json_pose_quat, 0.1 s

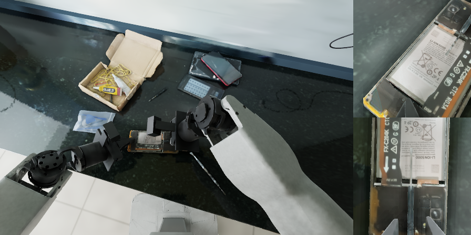R 366 -4 40, 0 42 -91, 100 1 0, 21. L 362 128 21, 45 -66 -60, -82 -58 2, 0. Camera 240 -15 524, 38 0 -93, 2 -100 0
{"right": {"position": [0.366, -0.004, 0.040], "rotation": [0.153, -0.687, -0.694, -0.153], "gripper": 0.021}, "left": {"position": [0.362, 0.128, 0.021], "rotation": [0.211, 0.796, -0.408, 0.394], "gripper": 0.000}}

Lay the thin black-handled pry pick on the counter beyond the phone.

{"right": {"position": [0.366, -0.002, 0.028], "rotation": [0.153, -0.686, -0.695, -0.150], "gripper": 0.022}}
